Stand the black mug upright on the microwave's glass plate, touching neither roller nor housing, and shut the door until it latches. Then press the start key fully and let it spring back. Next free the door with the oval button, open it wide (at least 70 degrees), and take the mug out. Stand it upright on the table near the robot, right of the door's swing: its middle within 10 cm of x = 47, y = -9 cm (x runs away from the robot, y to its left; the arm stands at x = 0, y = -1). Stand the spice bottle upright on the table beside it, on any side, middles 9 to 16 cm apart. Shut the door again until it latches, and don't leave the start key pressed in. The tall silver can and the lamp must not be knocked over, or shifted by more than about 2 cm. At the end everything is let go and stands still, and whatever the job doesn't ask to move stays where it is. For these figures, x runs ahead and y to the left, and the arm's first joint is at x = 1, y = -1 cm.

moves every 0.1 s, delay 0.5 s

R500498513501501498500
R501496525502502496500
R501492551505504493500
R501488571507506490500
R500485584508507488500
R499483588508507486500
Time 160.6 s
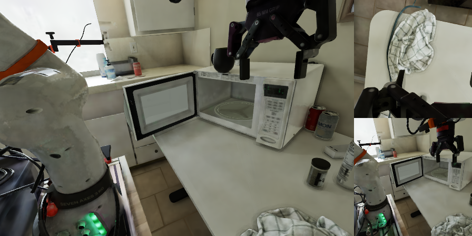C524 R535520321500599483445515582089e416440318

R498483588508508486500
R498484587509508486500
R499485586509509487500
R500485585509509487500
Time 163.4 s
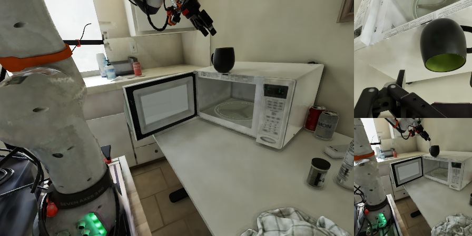C524 R539498457562578512482500598089e442439344

hold
hold
hold
R507506501499500494460
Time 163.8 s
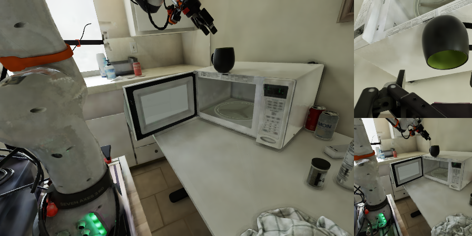C524 R540497457562578510483500599089e443439345

R515511502498499488460
R525521504496498481460
R530530506496497476460
R529532508497496478470
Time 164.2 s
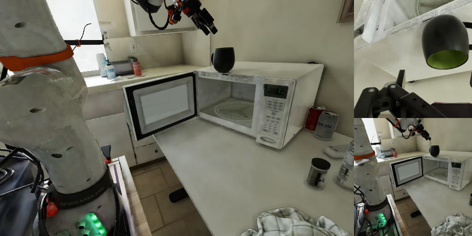C524 R540497457563577510483501599088e444439345

R524532509498495482480
R518527508498495489490
R513522507499496494500
R510519505499497498500
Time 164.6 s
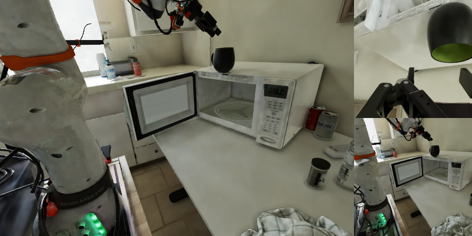C524 R547499457576565506485509599055e447440347

R511517503
R511516503
R512516503
R508514503
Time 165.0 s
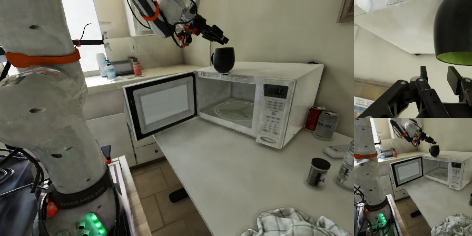C524 R555507459585552506485514598035e454442349

R504511503
R501508503
R499506503
R498505502
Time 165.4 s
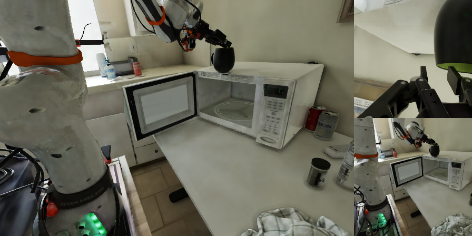C524 R559510459586551506484514598035e458443350

R498504502
R497503502
R497502501
R498501500
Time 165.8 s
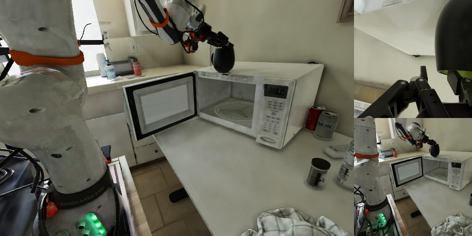C524 R560512459586551506485514598035e460444351

R498501499
R499501498
R499501498
hold
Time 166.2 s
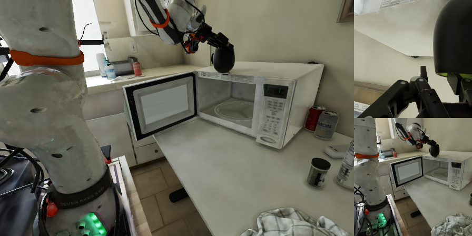C524 R560512460585552508483514598035e460444351

hold
hold
R500498499
R500498499
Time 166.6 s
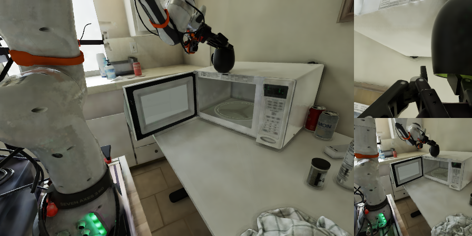C524 R560513460585552508483514598035e460444351

R500498499
R500498499
R500498499
R500498499
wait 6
R499501499500500500465
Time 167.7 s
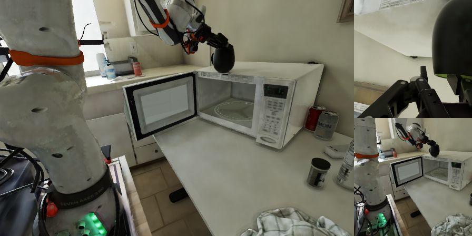C524 R560513460585552508483514597035e460444351

R499501499500500500465
R500501499500500500467
R500500500500500500478
R500500500501500500488
R500500500501500500493
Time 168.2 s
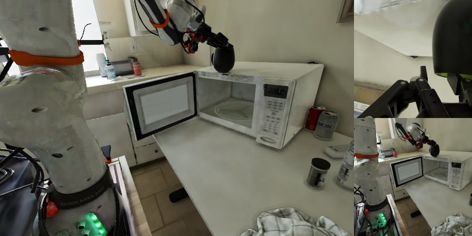C524 R560512460585552508483514597028e459444351

R500500500501500500493
R500500500501500500493
hold
hold
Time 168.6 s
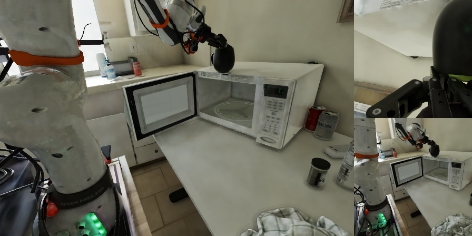C524 R560513460585552508483515597007e459444351

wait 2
R499491499
R497481498
R482481485
R468480472
R452484457
R442486446498501497493
R451504447498501497493
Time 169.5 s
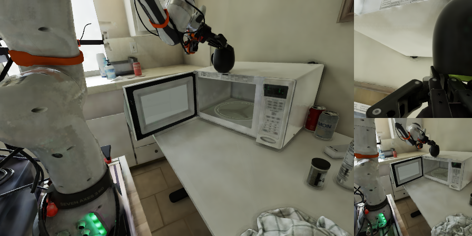C524 R560513460585552508482514597007e457443350

R464522452498502496493
R483546464500502497493
R497563476
R507573487
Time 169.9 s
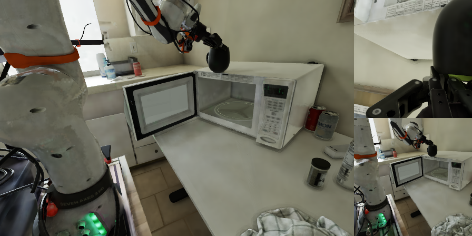C524 R549512454584554510481512597007e448440346

R512578495
R517581503502497500493
R521580507502495499493
R526576513502492499493
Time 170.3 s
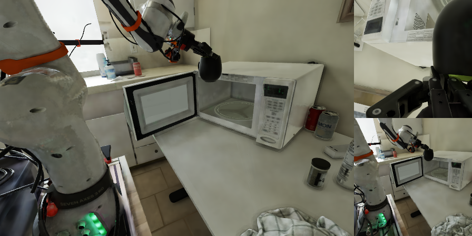C524 R539524440585552507483515597007e437438343

R530571516502490498493
R536552525502492498493
R542533534502495498493
R541513539503498497493
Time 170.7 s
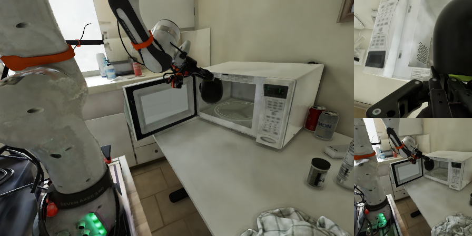C524 R541550435584553510479515597007e450441346

R537501539503499497493
R527495531502499496493
R519493523501499496493
R514492518500499496493
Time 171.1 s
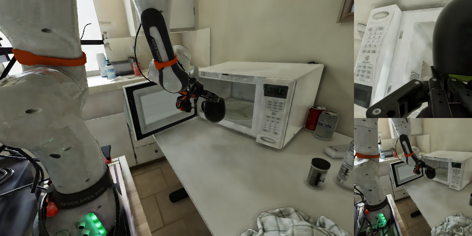C524 R548572436582554518470515594007e469448351

R512491515500500496493
R512491514500500496493
R511491514500500496493
R509493512500500496493
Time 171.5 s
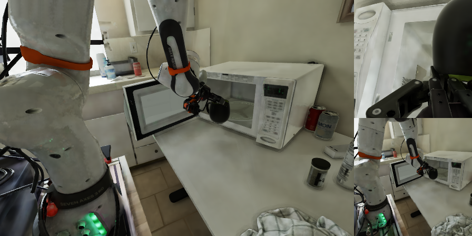C524 R553573441582554519469513594007e476452353

R505496510
R502499506
R500500503
hold
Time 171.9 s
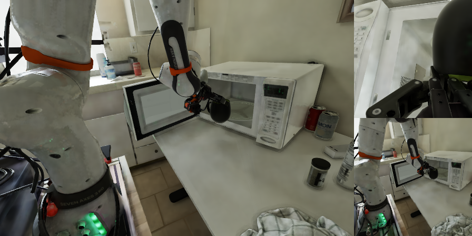C524 R555572442582553519470513594007e477452353

hold
R500499498
R499499498
R499499498
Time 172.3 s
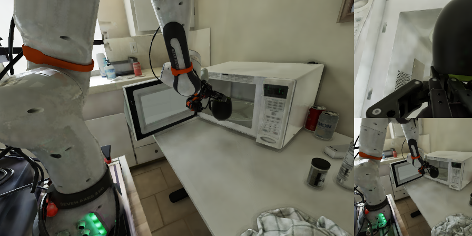C524 R556571445584551519470514594007e478453354

R499499498
R499499498
R499499498
R499499498
R499499498
R499499498
R499499498
R499499498
R499499498
R499499498
R500498498
R500498499
R500498499
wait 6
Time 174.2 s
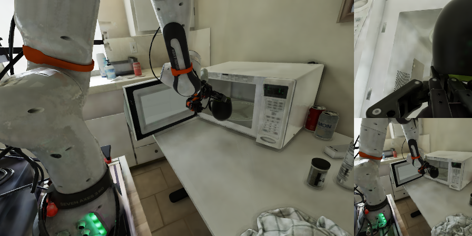C524 R556571444584551519470514594007e478453354

R508501507
R516502514
R529504526
R540507537
R546513542
R548519544
R542523540498499503493
R536525537498499503493
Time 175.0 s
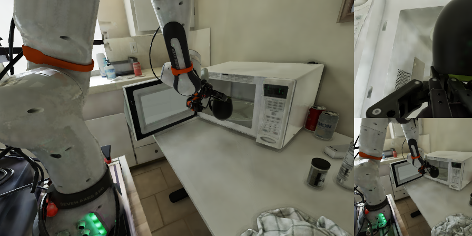C524 R558569446584550519470513595007e479454355

R530524534498499503493
R527523532498498503493
R520524526497498502493
R515525521497498502493
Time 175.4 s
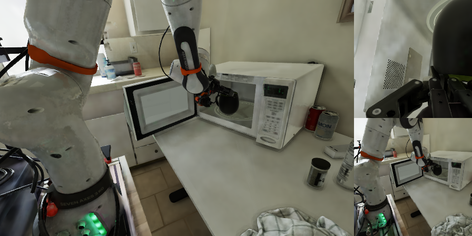C524 R570568454585549519471513595007e485460357

R509527516498498502493
R506526513498498502493
R505522511498498502493
R504518510498498501493
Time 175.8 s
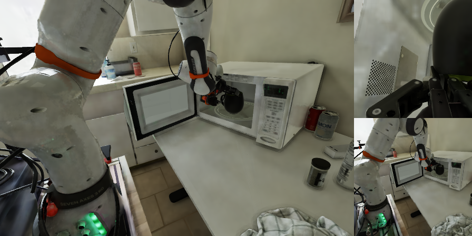C524 R577570460585549519471513595007e491467360

R504515510498498501493
R504513510498498501493
R503513510498498501493
R503513509498498501493
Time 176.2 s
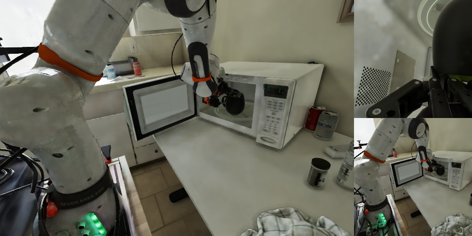C524 R578574462584550519471513595007e493470361

R502513508
R502510506
R502506504
R501503501
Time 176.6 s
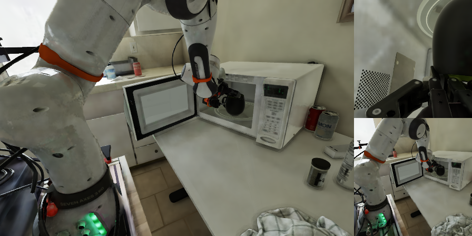C524 R579575462584550519471513595007e493471362

R499503499
R498503497
R498503497
R498503497
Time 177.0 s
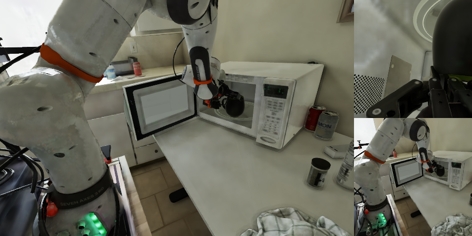C524 R580577465584551520470514594007e494473364

R498503497
R498503497
R498503497
R498503497
R498503497
R498503497
R498503497
R498503497
R498503497
R498503497
R498503497
R498503498499500501528
R498503498499500501528
R498503498499500500528
R499500499500500500517
R499499501500500500508
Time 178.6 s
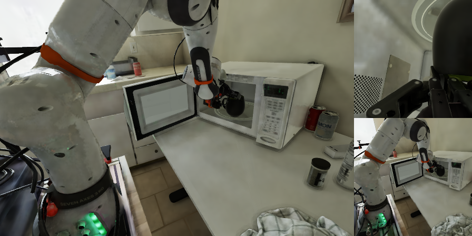C524 R580577465584551520469514594007e494474364

R501497502
R501496502
R501496502
R501496502
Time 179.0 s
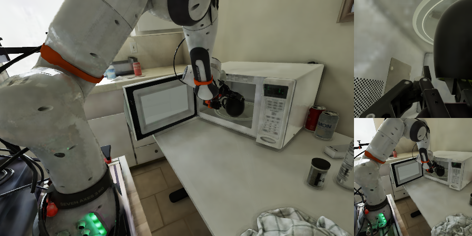C524 R579579464583552519470514594035e494474364

R501496502
R501496502
R501496502
R492490499
R482484497
R470477492
R460471486
R451466476501502502500
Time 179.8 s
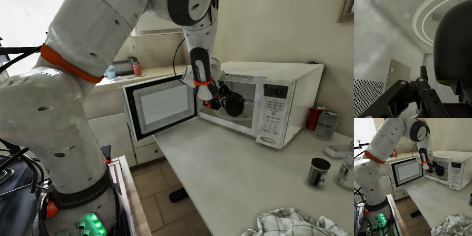C524 R579579464583552519470514594035e494473364

R445461467502505504500
R437458457503507508500
R431455451505508510500
R427454448505509511500
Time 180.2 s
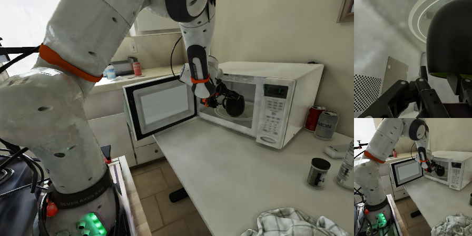C524 R573575465582553520468513594035e491469363

R426453446505509512500
R423454450502509511496
R422455455500508510500
R423457462498507508492
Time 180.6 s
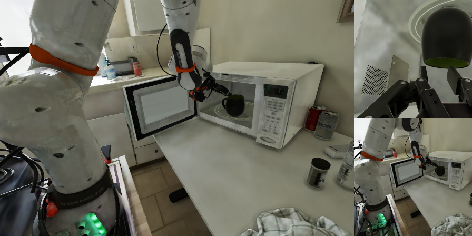C524 R556566460577561518472507596035e479457358

R424458466497506507495
R424458469497506507492
R423458472497506508500
R423459478497506509491
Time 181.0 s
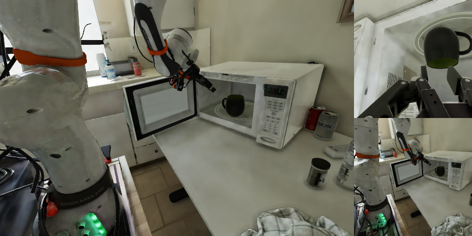C524 R532555451567572515480499598031e457444349

R423461483496505510494
R423467498496504511486
R425474512496503513490
R428481529496502514486
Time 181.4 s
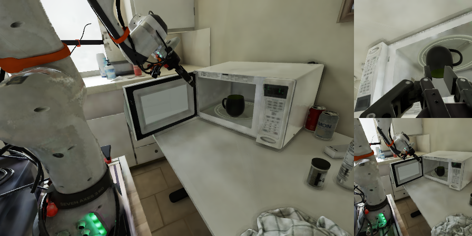C524 R504543445557582509487498599022e431439340

R431487542496501515493
R436495554496501513495
R440502562497502511500
R449509561497503509500
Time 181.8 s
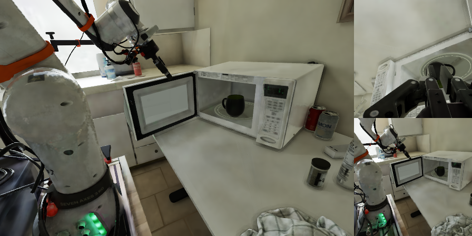C524 R482535445549587506490498599007e420439334

R459514557497503507500
R476531541497504505500
R488547527497504504500
R507547500497504503500
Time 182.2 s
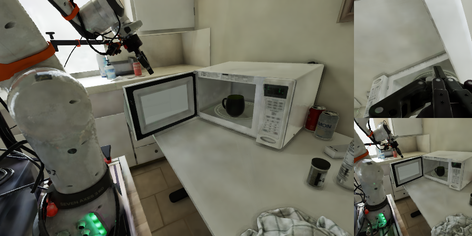C524 R459532459539592506488498599000e426439339

R519539480498503501500
R536521459
R548508441501502498500
R559497429501502496500
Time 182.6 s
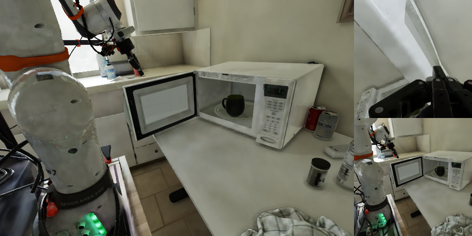C524 R451538469535594505488499599000e437440349

R568491420501502494500
R573489420502501493500
R573489423502501494500
R575491430501501495500
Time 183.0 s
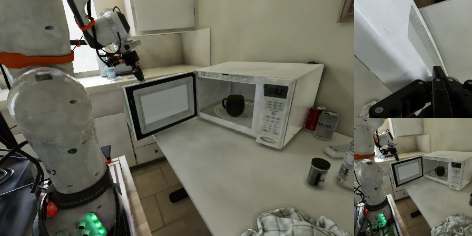C524 R456550463529596502490501599000e439440350

R575493437501500496500
R578495448
R580497455
R584499466
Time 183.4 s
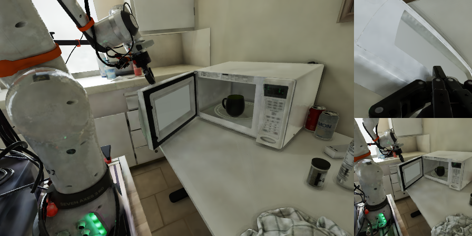C524 R478549440531595502491501600000e426438336

R587500474
R588501484
R589503493
R586503503
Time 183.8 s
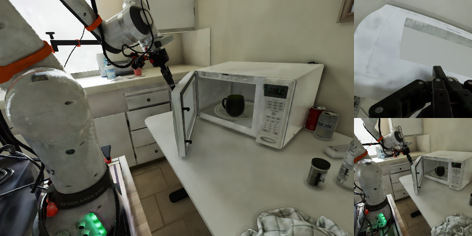C524 R498548426533594503491499600000e422438331

R582504510
R578505516
R575505520
R566505520
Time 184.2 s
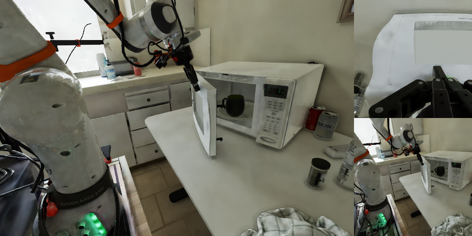C524 R522547418535594504492499600000e429438334

R559505519
R548505519
R541504519497500501500
R534503518496500501500
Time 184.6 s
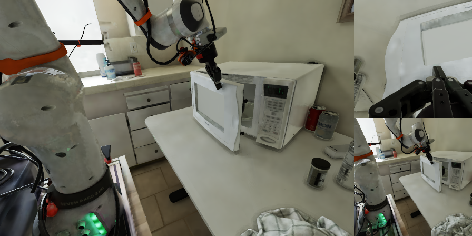C524 R543547420534594504491498600000e444438339

R530502516496500500500
R526502514496500500500
R524500515
R525499517
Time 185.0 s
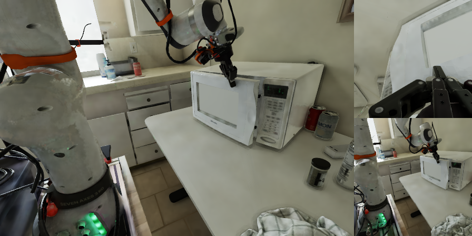C524 R556548425534594506491497600000e456441344

R527499518
R528499519
R528499520
R527500520
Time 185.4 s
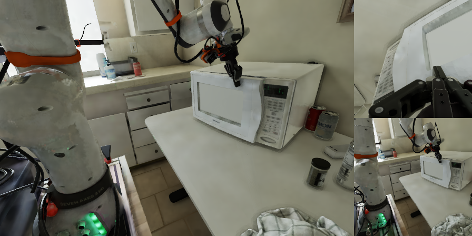C524 R560548427533594504491499600000e461443346

R526499521
R526498521
R526498521502500497500
R526498521502500496500
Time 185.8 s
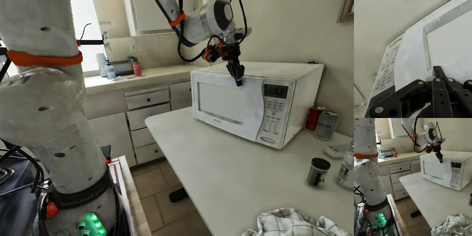C524 R563549429532595503491500600000e464444347

R526498521502500496500
R526498521503499496500
R526498521503500496500
R526498521503500496500
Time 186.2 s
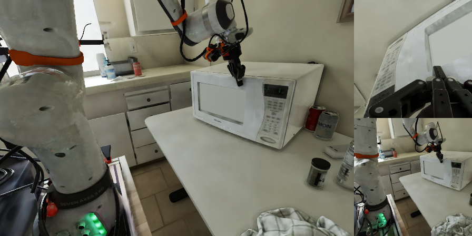C524 R563549429531595501492502600000e465445348

R526498521503500496500
R520500512503501494500
R514502503503503492500
R500508484503506488500
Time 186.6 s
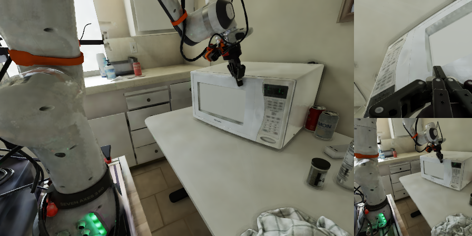C524 R563549429531595500492502600000e465445348

R487513465503509484500
R483523452502509482500
R481531444501508482500
R488537449501505484500
R497541457501502485500
R505543466501501486500
R512544472501500487500
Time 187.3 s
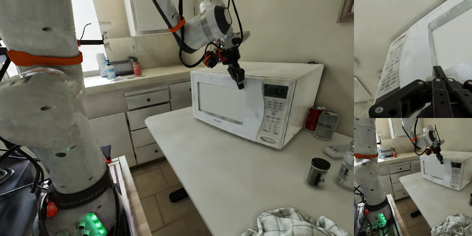C524 R563553424542591500498501600000e463444347

R518548480500495488500
R524551486499491489500
R532553496495484489500
R540553504493479489500
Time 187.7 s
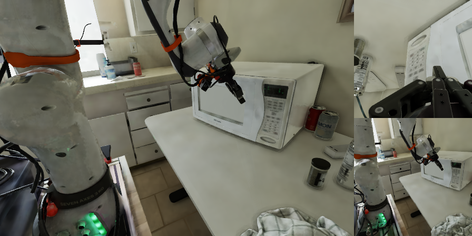C524 R561565409557582498500502600000e462443344

R544552511491475490500
R547550513490474490500
R544544513490477491500
R540538511491480492500
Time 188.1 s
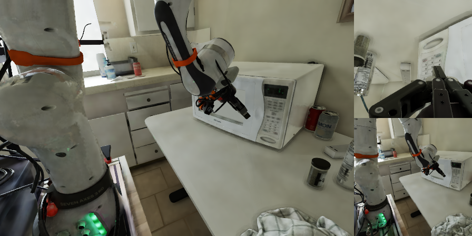C524 R565578402567575501492506600000e471447346

R532529511494485494500
R526521510496489495500
R519513508499493496500
R514507507500496497500
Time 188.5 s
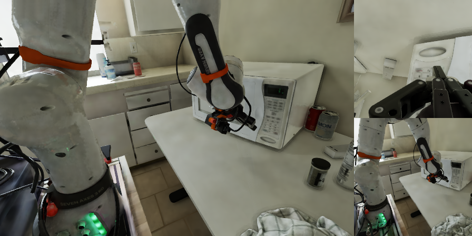C524 R575593403571569512465520592000e483456351

R511503505501498497500
R510501505501499497500
R509501504501499498500
R508501503
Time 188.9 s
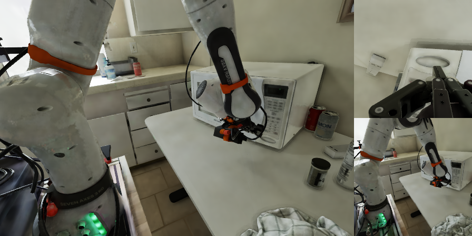C524 R580599405572568516456526586000e489462352

R507502502
R505502501
R503502501
hold
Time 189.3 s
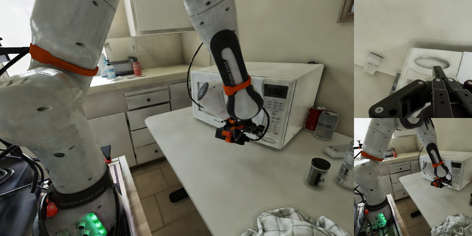C524 R581599405572567517455526586000e491463353

hold
hold
hold
hold
